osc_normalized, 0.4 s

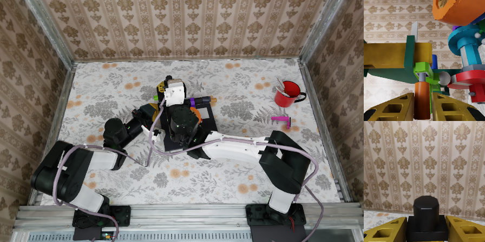R 353 53 312, 98 18 8, 18 -98 -1, 34. L 341 107 189, 72 -70 2, 1 -1 -100, 14. Camera -161 0 965, 50 2 -87, 0 -100 -2

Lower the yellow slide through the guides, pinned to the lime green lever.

[0.000, 0.001, 0.000, 0.000, 0.000, 0.000, 0.29, 0.008, -0.054, 0.001, 0.002, 0.001, -0.005, 0.77]
